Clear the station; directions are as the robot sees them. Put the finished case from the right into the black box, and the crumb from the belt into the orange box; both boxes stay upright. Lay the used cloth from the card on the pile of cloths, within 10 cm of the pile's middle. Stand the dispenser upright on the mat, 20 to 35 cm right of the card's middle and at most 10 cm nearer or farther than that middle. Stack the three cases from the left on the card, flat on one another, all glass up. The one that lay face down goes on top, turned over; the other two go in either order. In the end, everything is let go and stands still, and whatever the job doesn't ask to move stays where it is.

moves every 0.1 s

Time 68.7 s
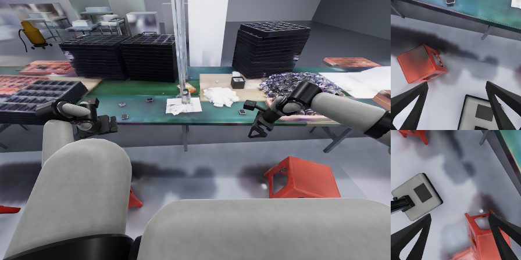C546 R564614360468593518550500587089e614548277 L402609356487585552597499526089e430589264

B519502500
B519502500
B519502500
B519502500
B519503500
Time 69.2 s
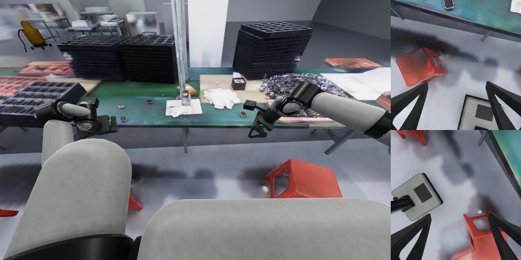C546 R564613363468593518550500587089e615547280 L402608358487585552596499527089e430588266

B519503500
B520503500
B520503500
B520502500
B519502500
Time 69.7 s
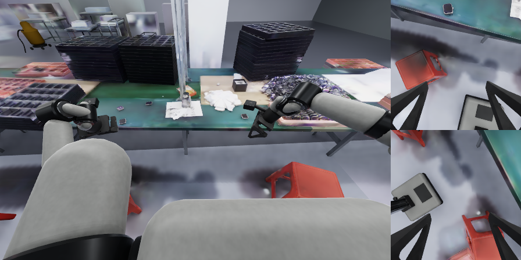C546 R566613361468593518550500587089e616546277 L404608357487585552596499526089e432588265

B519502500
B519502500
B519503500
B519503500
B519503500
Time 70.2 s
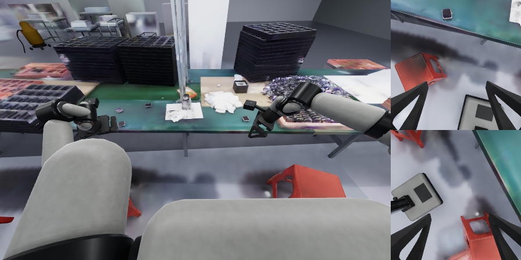C546 R565615362468593518550500586089e615549278 L403611358487585552597499526089e430591266

B519502500
B519502500
B519502500
B519503500
B519503500
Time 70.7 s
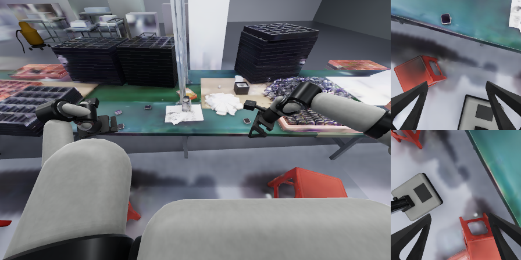C546 R564617364468593518551500586089e614551280 L402612360487585552597499526089e429592269

B520503499
B520502500
B520502500
B519502500
B519503500
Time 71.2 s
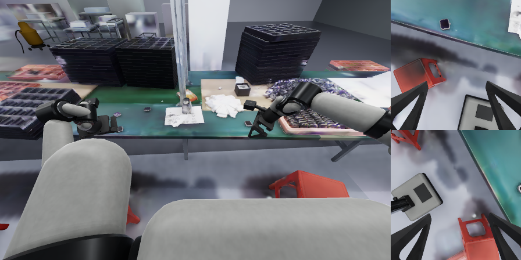C547 R568619361468593518549500587089e619553278 L406614355486585552596499527089e434594264

B519503500
B519503500
B519502500
B519502500
B519502500
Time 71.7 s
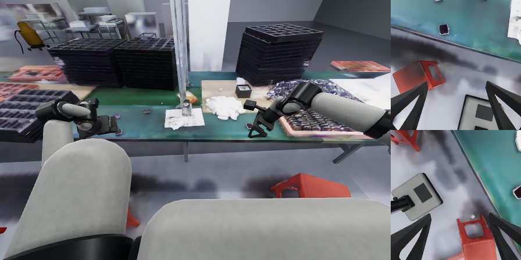C546 R563614361468593518550500587089e613548277 L401609357487585552597499526089e428589265

B519503500
B519503500
B519503500
B519502500
B519502500
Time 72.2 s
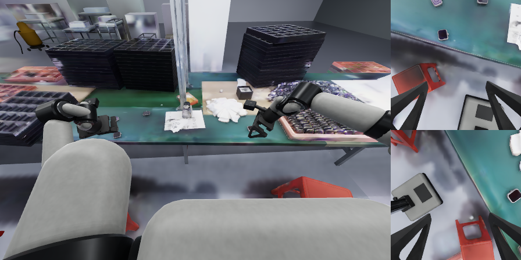C546 R565614361468593518549500587089e616548278 L403609354486585551596499528089e432589263

B520502500
B520503500
B520503500
B519503500
B519502500
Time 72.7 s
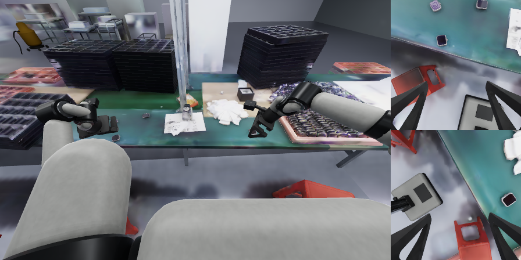C546 R564614361468593518550500587089e614547278 L402609356487585552596499527089e430589264

B519502500
B519502500
B519503500
B519503500
B519503500
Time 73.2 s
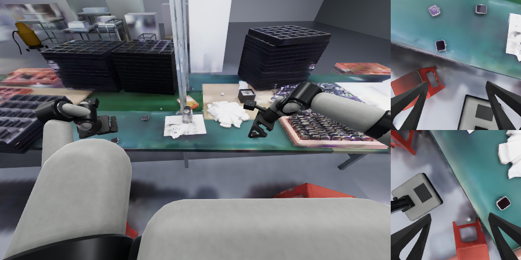C546 R563613360468593518550500586089e613547276 L401608357487585552597499526089e428588265

B519502500
B519502500
B519502500
B519503500
B520503500
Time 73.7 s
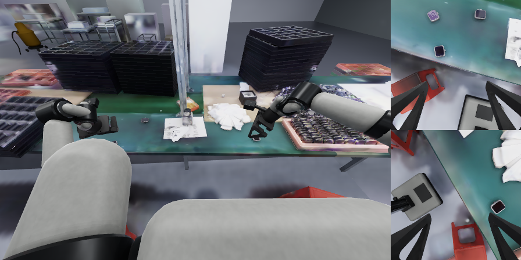C545 R565614362468593518551500586089e614548277 L403610359487585552597499525089e430590267

B520503500
B520502500
B519502500
B519502500
B519502500
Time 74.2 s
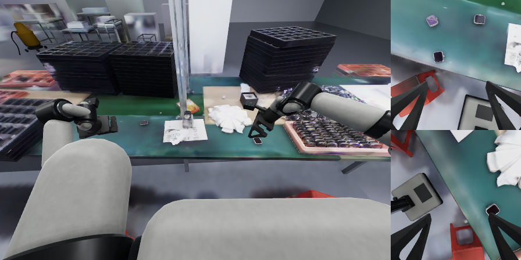C545 R562612362468593518550500587089e612546279 L400607357487585552596499527089e428587266

B519503500
B519503500
B519503500
B519502500
B519502500
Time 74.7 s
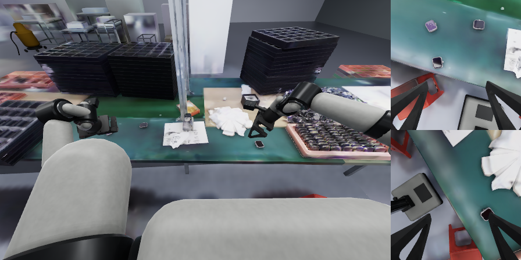C546 R565614361468593518550500587089e615548278 L403609357487585552596499526089e431589265

B519502500
B519503500
B519503500
B519503500
B520502500
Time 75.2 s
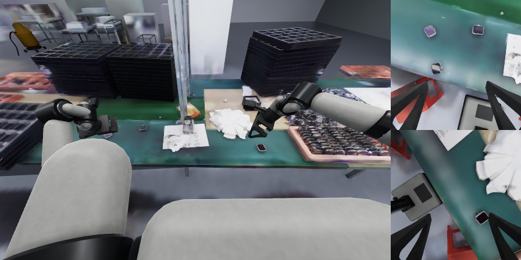C545 R563612361468593518550500587089e613546278 L401607357487585552596499526089e429587265

B520502500
B520502500
B519503500
B519503500
B519503500
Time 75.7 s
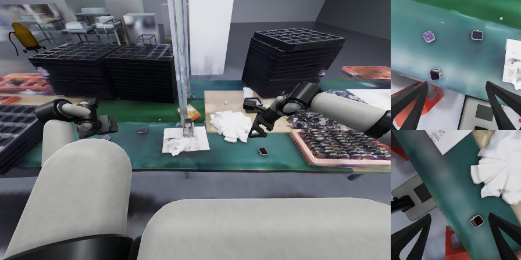C546 R563616359468593518550500587089e614549275 L402611354487585552596499527089e430591262

B519502500
B519502500
B519502500
B519503500
B519503500
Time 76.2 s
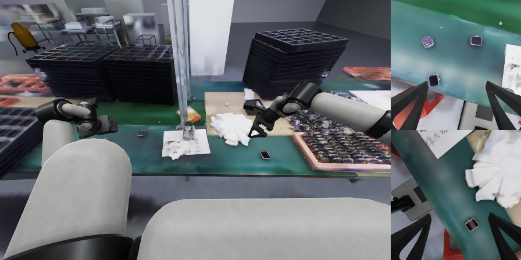C545 R561614361468593518550500587089e611548278 L399609357487585552596499527089e426589265

B519503500
B519502500
B519502500
B520502500
B520503500
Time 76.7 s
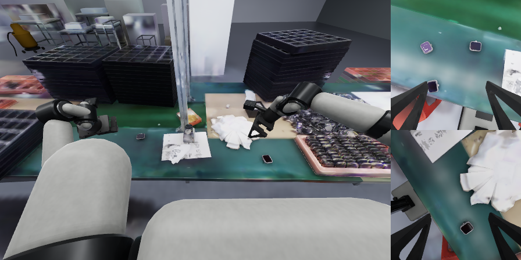C546 R565613361468593518550500587089e615547277 L403608357487585552597499526089e430588265

B520503500
B519503500
B519502500
B519502500
B519502500
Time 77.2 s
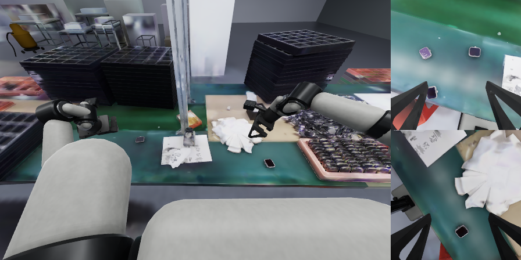C546 R563613360468593518551500586089e613547276 L401608357487585552597499526089e428588265

B519502500
B519503500
B519503500
B519503500
B519503500
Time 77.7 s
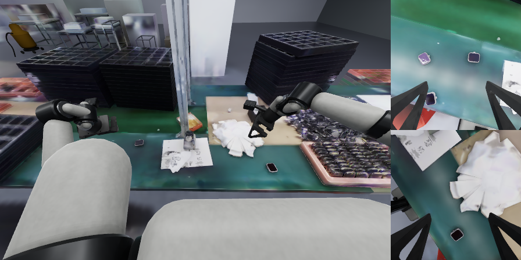C545 R563610362468593518550500586089e613543278 L402605358487585552597499526089e429585266

B519502500
B520502500
B520502500
B520502500
B519503500
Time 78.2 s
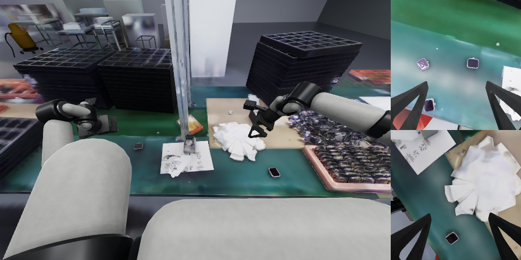C546 R566619361468593518550500587089e617552277 L405614356487585552596499527089e432594264

B519503500
B519503500
B519502500
B519502500
B519502500
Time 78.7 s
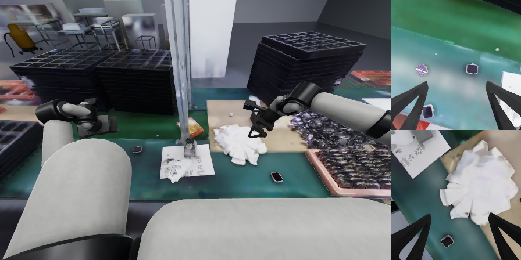C546 R563618361468593518550500587089e613551278 L401613356487585552596499527089e429593264

B519503500
B519503500
B519503500
B519502500
B519502500
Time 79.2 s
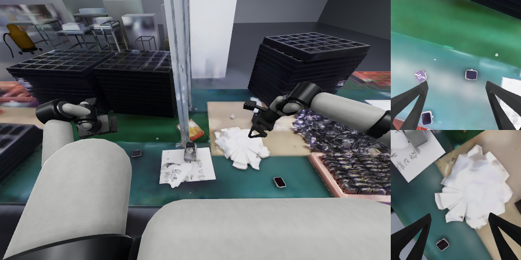C546 R567618358468593518550500587089e617551275 L406613354487585552597499526089e433593262

B519502500
B520503500
B520503500
B520503500
B519502500
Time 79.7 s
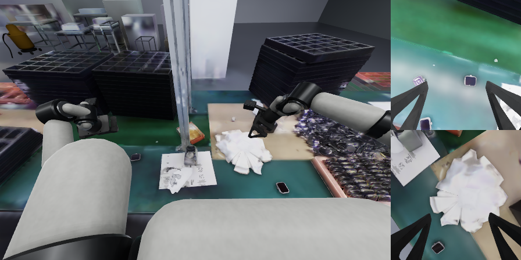C546 R564615360468593518549500587089e616549277 L403610354486585551596499528089e431590262

B519502500
B519502500
B519503500
B519503500
B519503500
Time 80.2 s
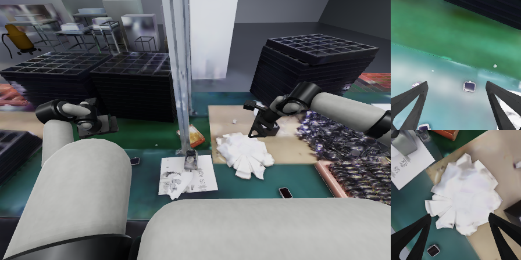C546 R563617360468593518549500587089e614551278 L401612354486585551596499528089e430592262

B519502500
B519502500
B519502500
B519503500
B519503500
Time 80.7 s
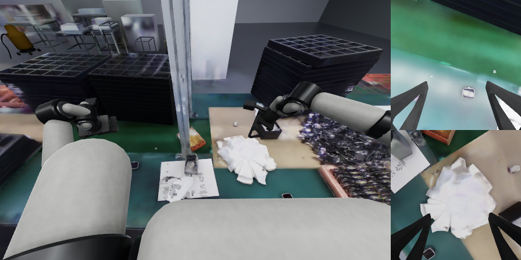C546 R562616361468593518550500586089e612550278 L400611357487585552597499526089e427591266

B519503500
B519502500
B520502500
B515502500
B510502500
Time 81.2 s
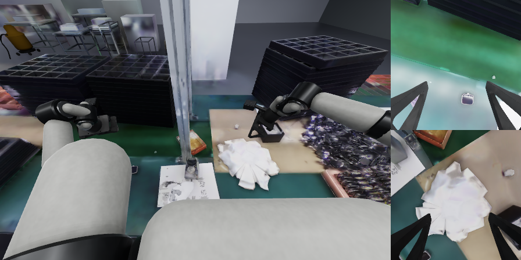C546 R565616360468593518550500587089e616550276 L404611355487585552596499526089e431591263

B505501500
hold
hold
hold
R490504494501497503494 L507507501498504500460
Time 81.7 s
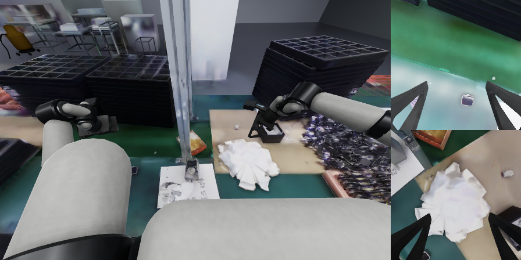C546 R565616359467593518550500587088e616550275 L404611355487585551597499526082e431590263

R480509489502495506494 L514515502497509501460
R473514483501494508500 L519521502496512501460
R474513483502494508500 L518523499495512501478
R474512484502493508500 L518521501495513502494e489489495
R473513483502493508500 L517521501495513502500e489487498
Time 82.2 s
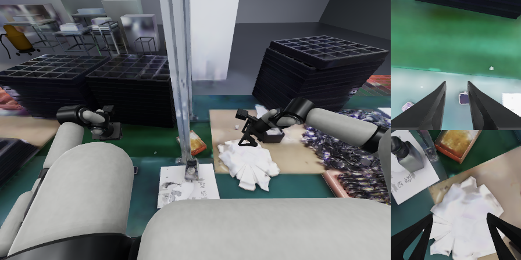C546 R552623352453587517539503592083e616556272 L413622356496588546600502505032e425586260

R474514483502494508500 L519521502495513501500
R473515481502493508500 L518520502495512501500
R473516481502493507500 L516520502495512502500
R472514482502493507500 L516517504496512502500
R471513483502493508500 L515518504496512501500
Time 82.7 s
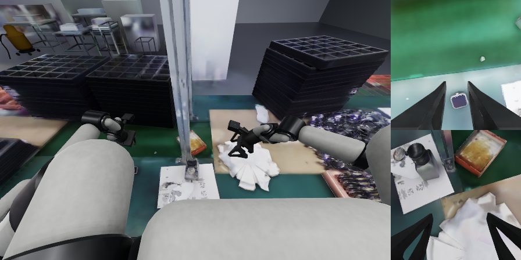C546 R539630344440579514528504596083e616563269 L425635357505592538598502482032e420579261

R470513483502493509500 L515518504496512501500e493478512
R470514482502493509500 L515517505496513502500e496480514
R472515482502493508500 L515516506497513502500
R472515482502493508500 L516516507497512501500
R473514484502494508500 L517517505496511500500
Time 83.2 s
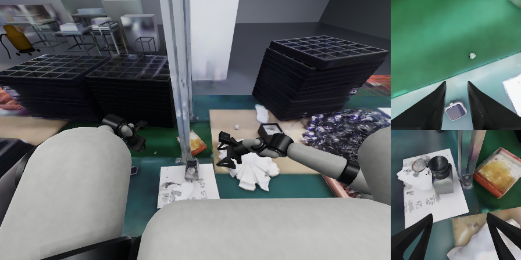C546 R524637337428568510516502599083e613571267 L433647357510596528592502461032e420572268

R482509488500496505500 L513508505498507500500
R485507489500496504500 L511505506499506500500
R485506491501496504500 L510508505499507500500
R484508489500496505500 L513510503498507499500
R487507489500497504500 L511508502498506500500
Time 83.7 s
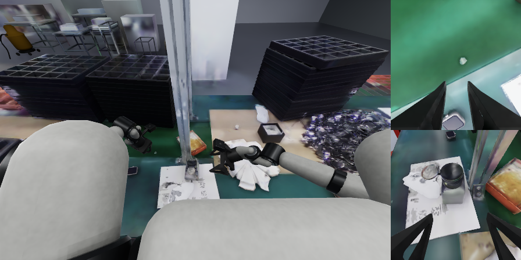C546 R517641332422562507509501600083e610577265 L438653358512597523587501450032e422571273

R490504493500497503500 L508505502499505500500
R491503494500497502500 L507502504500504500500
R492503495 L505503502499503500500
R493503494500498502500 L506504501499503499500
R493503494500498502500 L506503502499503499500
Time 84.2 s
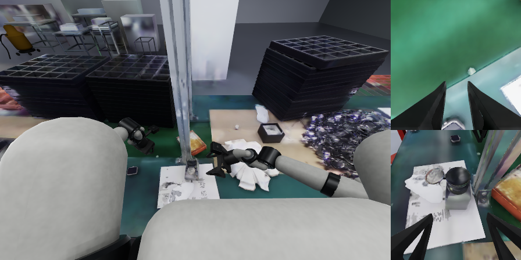C546 R513643330420559505506500600083e608580265 L441655359513597521584500445032e424572275

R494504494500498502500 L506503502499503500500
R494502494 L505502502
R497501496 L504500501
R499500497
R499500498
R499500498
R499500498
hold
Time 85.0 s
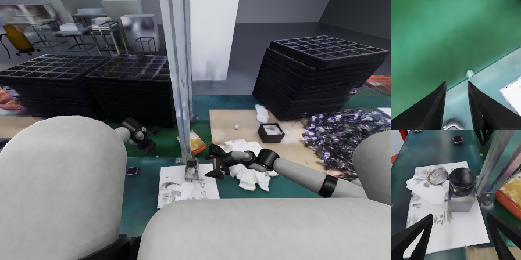C546 R512644329419558504505500600083e607582265 L442656359514597520583500444032e425572276

hold
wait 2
R497499500 L502499500500498500500
R495500501 L503499500500495500500
R493500502 L505499500500493500500
R493501502 L504499500500493500500
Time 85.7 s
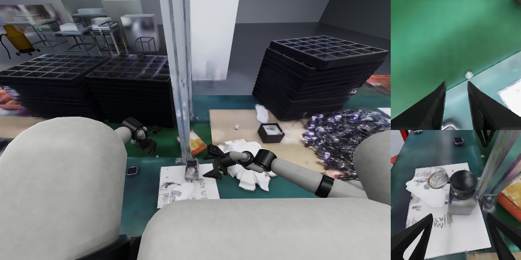C546 R509644329418557503504500600083e606583265 L443656359513597520586500449032e426574276

R494500502 L505499499500495500500
R495501502 L504499499500494500500
R495502503 L504499499500493500500
R495503502 L505499499500493500500
R494502502 L506500498500493500500
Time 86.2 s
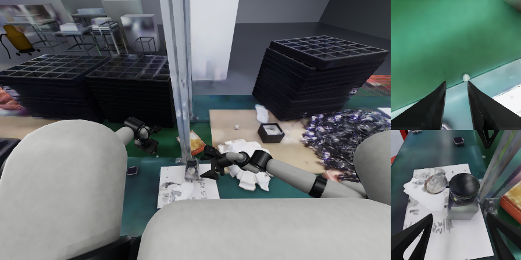C546 R506646329418557503504500600083e603585266 L444656360510597522591500458032e428578275

R495502502 L505500498500493500500
R495502502 L505500498499493499500
R495503502 L506499498499493499500
R494503502 L505499499500493500500
R494503501 L505499498500493500500
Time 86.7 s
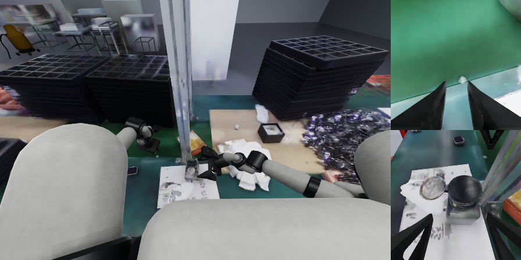C546 R503648329418557503504500600083e601587267 L446656360508597523595499469032e432583275

R494503501 L506500497500493500500
R495504501 L505501498500494500500
R495504501 L506502498499494500500e507505500
R494503502 L504503498499493500500e507505500
R494503502 L501502498499493500500
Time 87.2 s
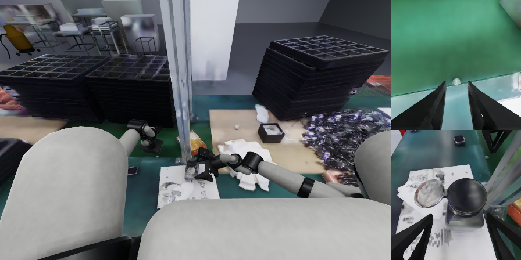C546 R500650329418557502503501600083e598589267 L449657359506597524598499480032e436588274

R495503502 L502501499500494500500
R496503501 L502505497499496500500
R496503501 L503508496
R496502502 L499508497
R496502502 L499507499
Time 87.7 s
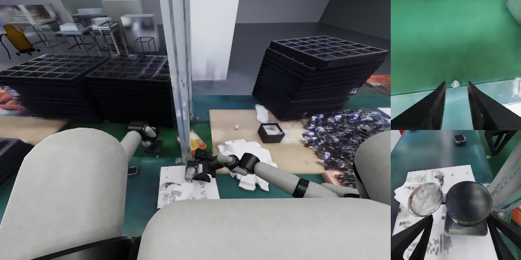C546 R498652329418557502503501600083e596591268 L449659359505597523599499484032e438590274

R496502502 L499507499
R497501502 L500505499
L500503499
R501499502 L501504499
R501500502 L501504499
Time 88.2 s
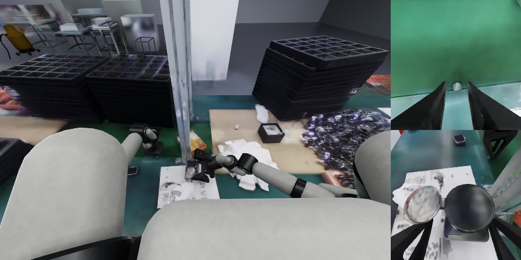C546 R497652330418557502503501600083e595592268 L448662359504597523599500485032e439591274

R502500502 L501504499
L501503500e504503498
L501504499e505504498
L502504499
L500505498
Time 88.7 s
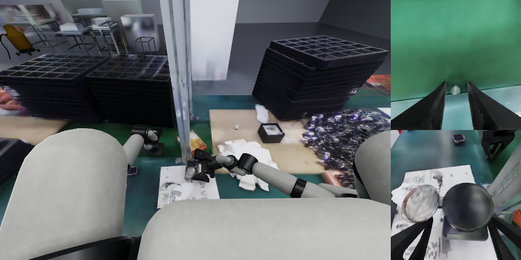C546 R497652330418558503504501600083e595592268 L449664359504597523599500484032e440592275

L499504498
R500500500 L500500500
hold
L500499499
hold
R500499500500500500495 L500500499500500500495
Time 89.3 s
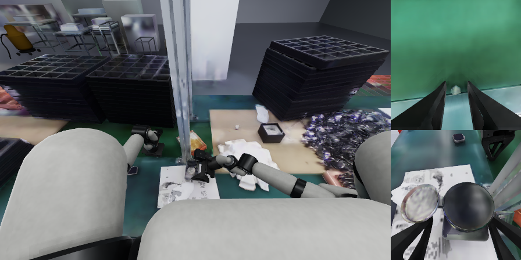C546 R497653330418558503504501600082e595592268 L449664359504597523599499484031e440592275

R500499500500500500495 L501501498500500500495
R500499500500500500492 L500500499500500500492
R500499500500500500492 L501500498499500500492
R500499500500500500492 L500500498500500500492
R500499500500500500492 L500499499500500500492
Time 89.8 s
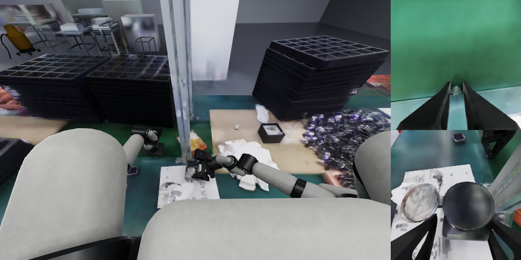C546 R497653330418558503504501600068e595592268 L449664359504597524599500484017e440592275

R500499500500500500492 L500500498499500500492
R500499500500500500492 L500500499499500500493
R500499500500500500492 L500499500500500500494
R500499499500500500492 L500499499500500500495
R500499499500500500492 L501499499500500499495
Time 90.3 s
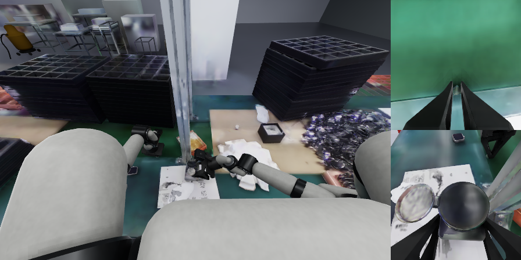C546 R497653330418558503504500600058e595592268 L449664359504597524599500484012e440592275

R500499500500500500495 L501500499500500499506
R499499500500500500495
R500499500500500500506
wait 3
R501488499 L500487499
R501476499 L500474499
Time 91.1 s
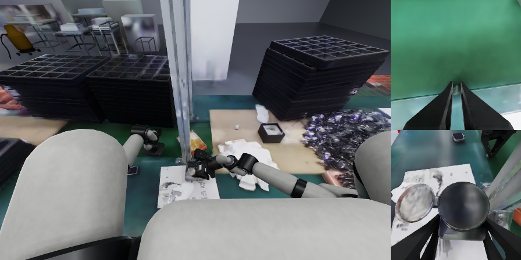C546 R498652329419559503505501600058e596591268 L451663358507597523599497484012e439591274

R510474494500495501500 L503469503501506500500
R519478492501490501500 L500469512504511501500
R528489488501488500500 L504478516505516499500
R531493489501489500500 L507484521507518498500
R530492488501489501500 L504488521506518499500
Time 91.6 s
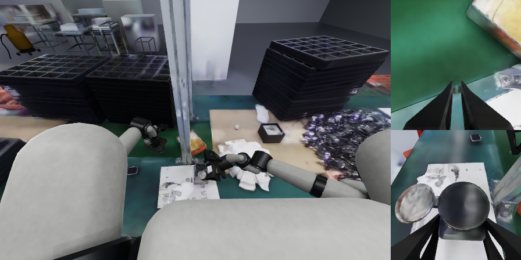C546 R508647322419558489488502599058e605583267 L457655362518595525592493460012e432583276

R530493488501488501500 L502489520506518500500
R531494489501488500500 L504487522507519499500
R532495490500489500500 L506487521507519499500
R532494489500489500500 L505489520506518499500
R532494489501489500500 L507489520506518498500
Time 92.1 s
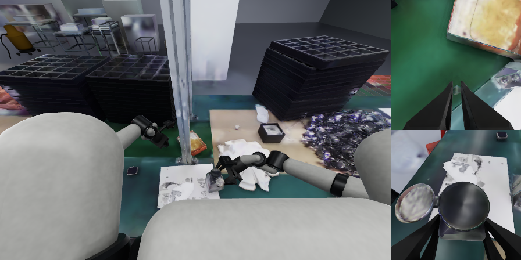C546 R523647314423557472467502595058e611576265 L462654369531592525573493432012e430573281

R531494489501489500500 L508489521506519498500
R531494489501489500500 L510489521506519498500
R531495489501488500500 L513489520506519498500
R531495490501488501500 L514490519506520498500
R531494490501489501500 L520493518506519497500
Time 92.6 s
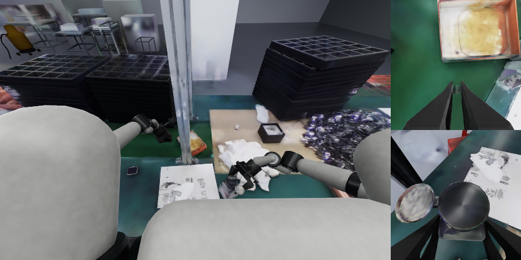C546 R538647306430557457448501585058e614571264 L468652376544588519546496411012e434571286

R531494489501489500500 L526494518506519496500
R528496490500490500500 L533496515504516495500
R523497493500492500500 L531496514503512495500
R515497497501495501500 L523494512503508497500
R508501500 L517498509503505499500
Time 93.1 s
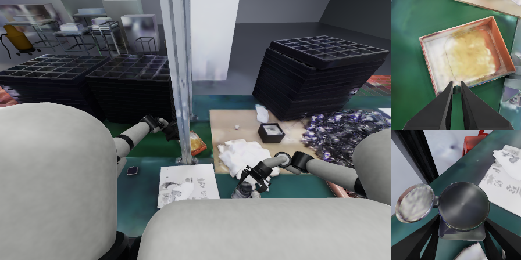C546 R549647301437557447436501577058e615570263 L481654380555583512526497404012e443574292

R504505502500499501500 L513501508502504499500
R503506500 L511502507502504499500
R499503501501498501500 L509500506502503500500
R500502503 L505500506
R499501504e497498506 L502501506
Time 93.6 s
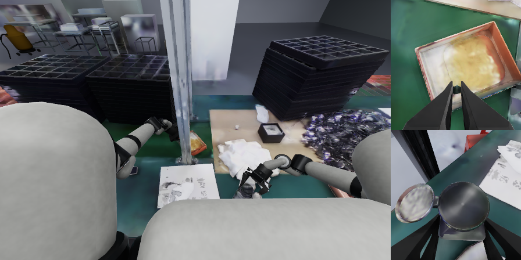C546 R551651300438557446435502576058e614572264 L486657381557582511522498402012e448575295

R499502503e498497506 L501501505
R499501504 L502501505
R498500506 L502501506
R498500505 L502501504
R499499505 L502498504
